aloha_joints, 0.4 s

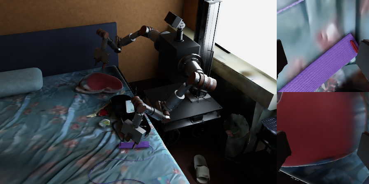R joints -62 43 98 -118 56 126 -7, 467 -455 205, 27 2 -96, 59 -79 15, 72. L joints -115 -107 79 -116 20 119 -28, 483 418 91, 29 -3 -96, 56 -81 20, 72. Camera 821 1538 1290, -28 -78 -56, -94 34 0
[-2.003, -1.861, 1.370, -2.025, 0.354, 2.072, -0.494, 1.00, -1.080, 0.752, 1.716, -2.059, 0.984, 2.198, -0.126, 1.00]

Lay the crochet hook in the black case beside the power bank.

[-2.089, -1.826, 1.757, -1.788, 0.168, 2.022, -0.609, 1.00, -1.080, 0.752, 1.716, -2.059, 0.984, 2.198, -0.126, 1.00]
